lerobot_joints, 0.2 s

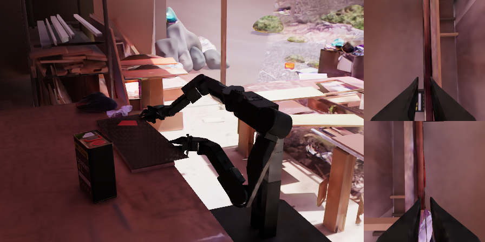R joints -76 85 113 -78 -9 -37 -37, 554 -535 21, 90 44 0, 0 -1 100, 19. L joints 26 -4 -54 119 -62 -38 -42, 512 -102 19, 89 -46 1, 2 1 -100, 24. Torso joints 180. Base. Camera 1079 1630 808, -32 -88 -34, -94 34 0
{"right_j1.pos": -75.8, "right_j2.pos": 85.5, "right_j3.pos": 113.3, "right_j4.pos": -77.6, "right_j5.pos": -8.7, "right_j6.pos": -36.6, "right_j7.pos": -36.6, "right_grip.pos": 19, "left_j1.pos": 25.7, "left_j2.pos": -3.5, "left_j3.pos": -54.4, "left_j4.pos": 118.6, "left_j5.pos": -62.1, "left_j6.pos": -37.8, "left_j7.pos": -41.9, "left_grip.pos": 24, "t1.pos": 180.0, "forward.pos": 0.0, "left.pos": 0.0, "turn_left.pos": 0.0}

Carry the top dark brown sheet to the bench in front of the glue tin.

{"right_j1.pos": -75.5, "right_j2.pos": 85.0, "right_j3.pos": 112.7, "right_j4.pos": -77.3, "right_j5.pos": -8.5, "right_j6.pos": -36.3, "right_j7.pos": -36.1, "right_grip.pos": 18, "left_j1.pos": 26.3, "left_j2.pos": -3.1, "left_j3.pos": -54.2, "left_j4.pos": 117.6, "left_j5.pos": -62.0, "left_j6.pos": -37.5, "left_j7.pos": -41.6, "left_grip.pos": 23, "t1.pos": 180.0, "forward.pos": -0.2, "left.pos": -0.1, "turn_left.pos": 0.0}
